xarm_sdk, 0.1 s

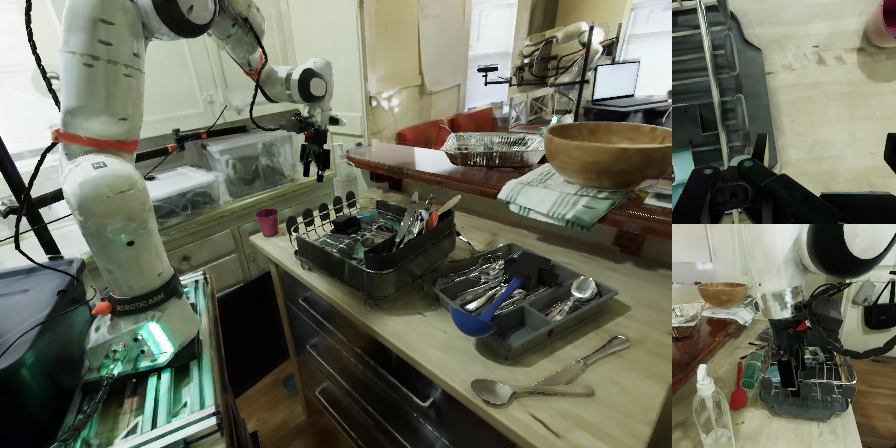R 465 326 197, -24 -5 -97, -19 98 -1, 82. Camera 179 -651 515, 30 85 -43, 92 -38 -10
arm.set_servo_cartesian([465.4, 325.6, 197.1, -179.7, -14.0, -169.1])
arm.set_gripper_position(824)

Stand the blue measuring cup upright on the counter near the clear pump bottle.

arm.set_servo_cartesian([507.9, 251.8, 200.6, -180.1, -5.5, -163.5])
arm.set_gripper_position(553)
